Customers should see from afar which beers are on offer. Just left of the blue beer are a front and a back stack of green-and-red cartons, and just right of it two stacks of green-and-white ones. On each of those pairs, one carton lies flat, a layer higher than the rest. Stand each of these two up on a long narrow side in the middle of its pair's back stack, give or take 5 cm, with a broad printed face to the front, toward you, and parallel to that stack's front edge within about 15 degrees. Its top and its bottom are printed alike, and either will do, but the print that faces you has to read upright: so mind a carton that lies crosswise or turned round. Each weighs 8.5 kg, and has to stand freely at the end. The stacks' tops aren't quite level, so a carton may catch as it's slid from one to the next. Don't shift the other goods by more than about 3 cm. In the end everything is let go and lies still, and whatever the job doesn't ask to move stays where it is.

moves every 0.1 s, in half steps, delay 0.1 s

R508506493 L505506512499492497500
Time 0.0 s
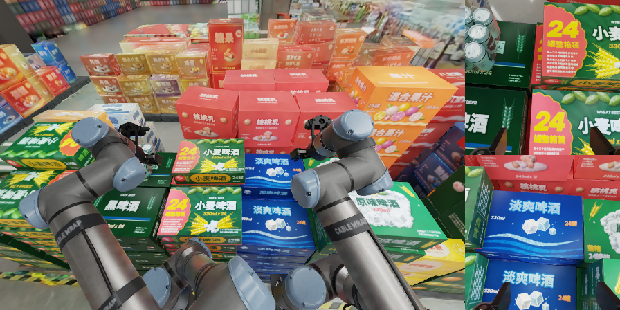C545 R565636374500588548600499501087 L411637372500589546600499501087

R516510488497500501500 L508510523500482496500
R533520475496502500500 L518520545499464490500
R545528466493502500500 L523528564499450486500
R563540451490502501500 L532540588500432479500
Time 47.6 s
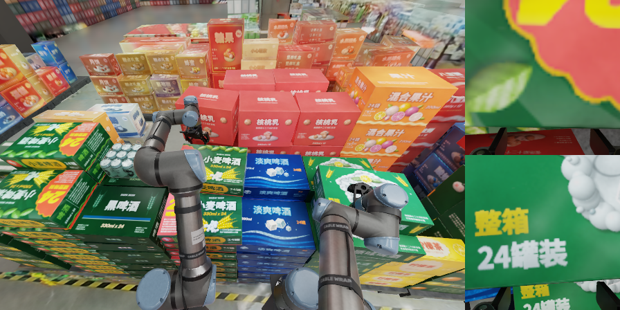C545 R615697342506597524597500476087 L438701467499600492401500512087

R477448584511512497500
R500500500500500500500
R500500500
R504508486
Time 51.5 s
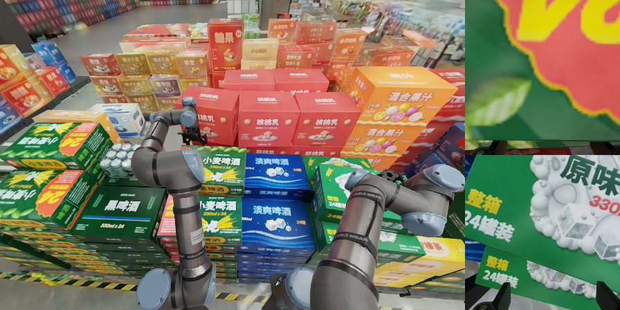C545 R634678340500598521599497516087 L435701461499599487400500508087

R547496511498478499500 L492498474500494500500
R547496511498478499500 L489498471497494501500
R547496511497478498500 L491498472497494501500
R547494511497478498500 L489498471497494501500
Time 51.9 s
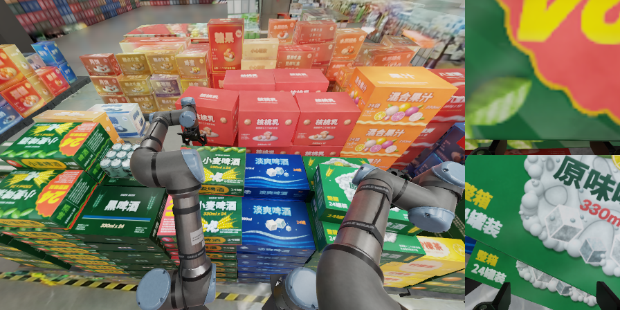C545 R639678341499598520597496525087 L434701461499599487400500507087

R549496512497478498500 L490498469497494501500
R547496511498478499500 L491498472497494501500
R547496511498478499500 L490498469497492501500
R547496511498478499500 L488500468497492501500
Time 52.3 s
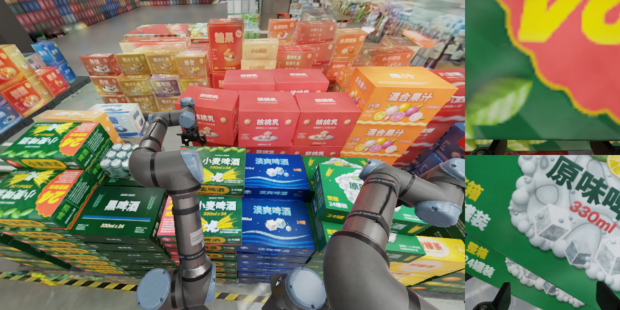C545 R645678342498598519594496534087 L434701459499599487400500506087

R547496511498478499500 L490498469497492501500
R549496512497478498500 L489498466497492501500
R547496511496478500500 L489498466496492500500
R547496511496478500500 L489498463496492500500
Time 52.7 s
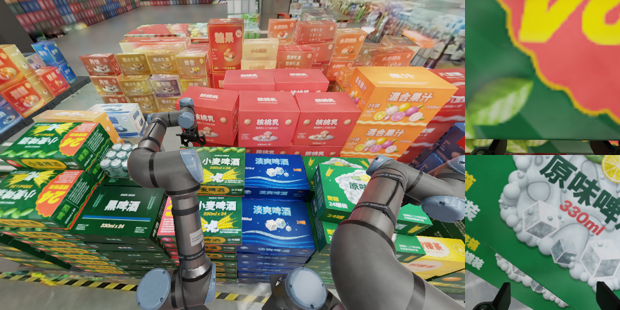C545 R651677344496598518590496542087 L433701458499599488400500504087

R547496511497478498500 L491498467496492500500
R548496509498478499500 L491498467496492500500
R550496510498478499500 L490498464496492500500
R547496511498478499500 L490498464496492500500
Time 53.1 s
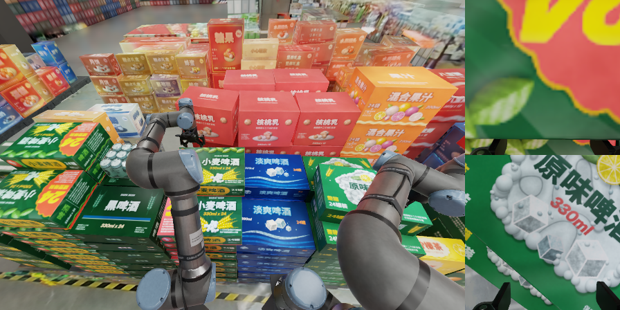C545 R656677345495599516586496551087 L432701457500599488400500502087

R547496511498478499500 L494498471497494501500
R547496511497478498500 L494498471498494499500
R547496511497478498500 L494500471498494499500
R549496512497478498500 L494500471498494499500
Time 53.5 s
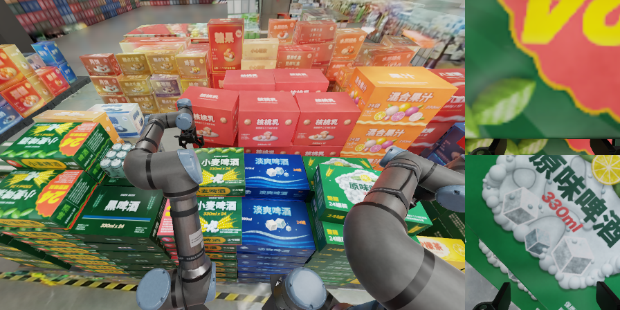C545 R662677346494599515581496558087 L431700455500599487400500500087

R547496511497478498500 L495500472496494500500
R547496511498478499500 L496500475
R547496511498478499500 L498500476
R548496509498478499500 L496500475496496500500
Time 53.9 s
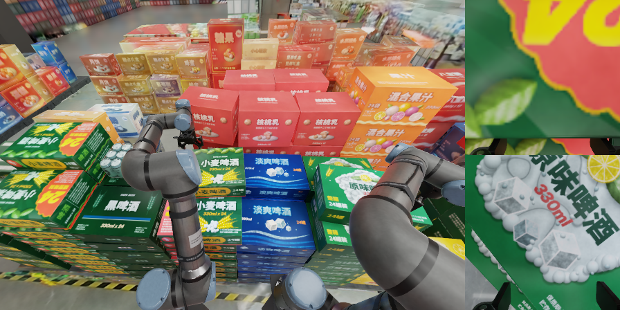C545 R667676347494599513575496566087 L430700453500599488400500498087

R550496510497476498500 L495500472496494500500
R548496509497478498500 L495500472496494500500
R547496511497478498500 L496500470496494500500
R547496511497478498500 L494500466496494500500
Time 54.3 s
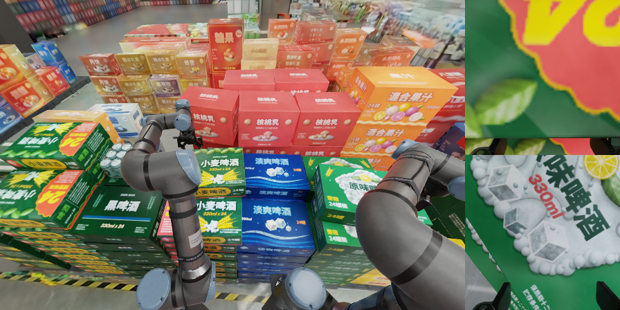C545 R673676349493599511569496573087 L430700452500599488400500497087

R547496511498478499500 L494502466496494500500
R549496512497478501500 L496502470498494499500
R547496511497478501500 L496502470498494499500
R547496511497478498500 L497502466498494499500
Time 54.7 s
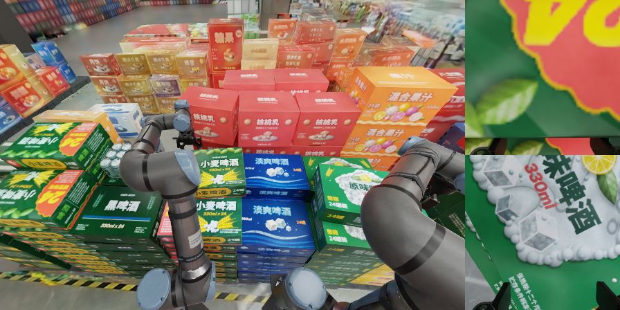C545 R679675350493599510562497579087 L429700451500599488400500495087

R547496511497478498500 L495502465496494500500
R548496509497478498500 L497502466496494500500
R550496510497478498500 L494502462496494500500
R548496509498478499500 L494500462496494500500
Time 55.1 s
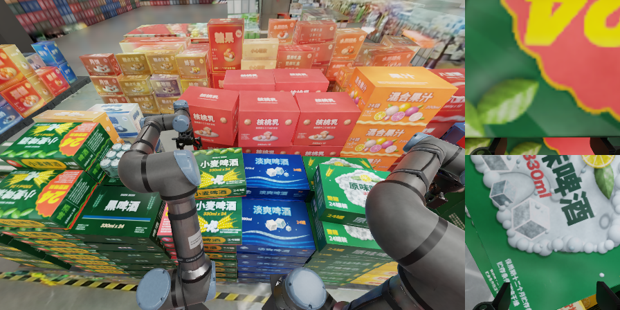C545 R684675351493599508554497584087 L429699450501599488400500494087

R547496511498478499500 L495500460496494500500
R547496511498478499500 L496498463496494500500
R547496511497478498500 L496498463496494500500
R549496512497476498500 L498498464496494500500
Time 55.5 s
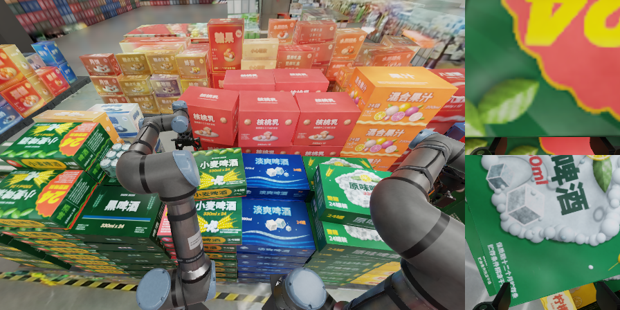C545 R690675352493600507546498589087 L428699448501599488400500491087

R547496511497478498500 L499500469497496498500
R547496511497478498500 L501502470497496498500
R547496511498478499500 L501502470
R548496509498478499500 L501502470497496498500
